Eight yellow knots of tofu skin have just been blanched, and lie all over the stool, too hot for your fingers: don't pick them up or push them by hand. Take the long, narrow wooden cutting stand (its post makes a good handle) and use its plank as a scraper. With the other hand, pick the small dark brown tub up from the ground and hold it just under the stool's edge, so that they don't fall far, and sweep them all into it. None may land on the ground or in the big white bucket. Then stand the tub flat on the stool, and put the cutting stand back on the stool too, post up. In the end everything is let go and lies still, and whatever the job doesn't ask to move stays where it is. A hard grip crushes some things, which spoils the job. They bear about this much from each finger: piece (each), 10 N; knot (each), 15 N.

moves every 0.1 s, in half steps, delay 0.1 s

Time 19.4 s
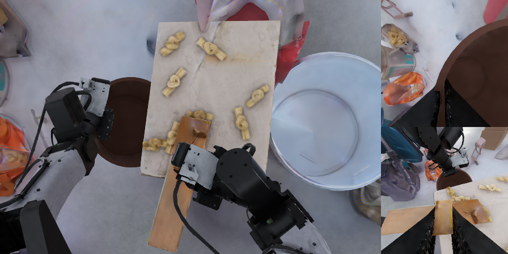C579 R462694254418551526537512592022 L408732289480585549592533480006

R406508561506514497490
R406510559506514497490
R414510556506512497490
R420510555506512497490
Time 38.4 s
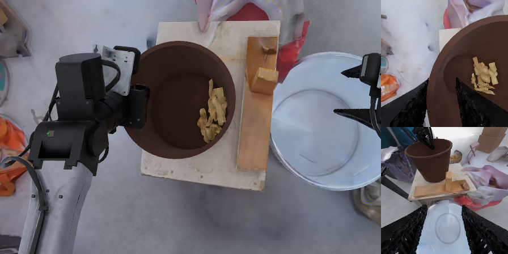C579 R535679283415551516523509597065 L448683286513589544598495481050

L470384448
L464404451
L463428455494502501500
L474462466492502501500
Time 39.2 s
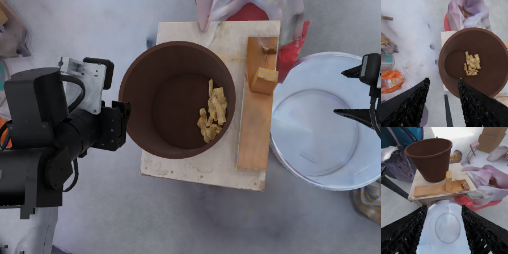C579 R535679283415551516523509597065 L444666278513589544598495481054

L488484498
L490486500
L492492499
hold
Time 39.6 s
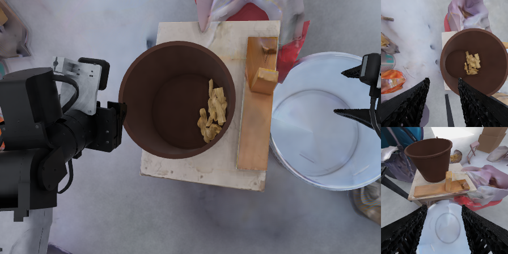C579 R535679283415551516523509597065 L443664278513588545598495480054

hold
hold
hold
hold
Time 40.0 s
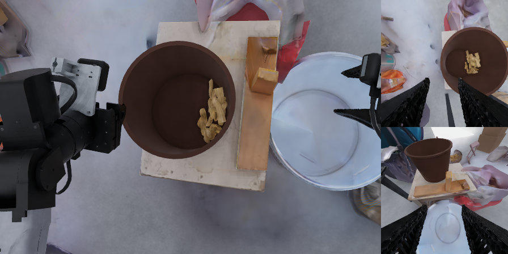C579 R535679283415551516523509597065 L443664278513589544598495480054

hold
hold
hold
hold
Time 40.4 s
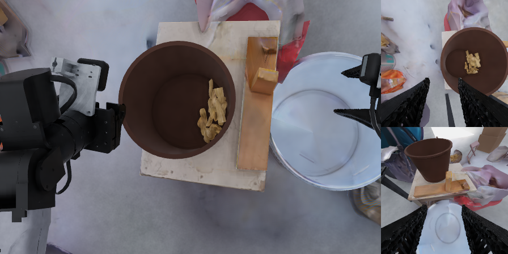C579 R535679283415551516523509597065 L443664278513589544598495480054

hold
hold
hold
hold
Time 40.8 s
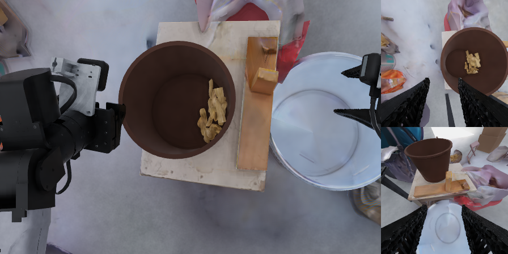C579 R535679283415551516523509597065 L443664278513589544598495480054

hold
hold
hold
hold
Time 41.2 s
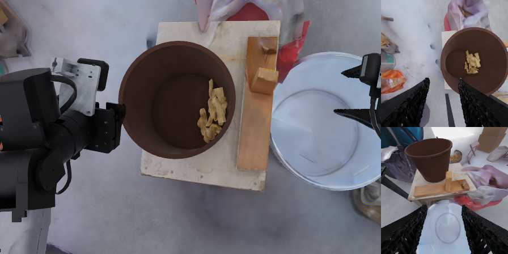C579 R535679283415551516523509597065 L443664278513589544598495480054

done
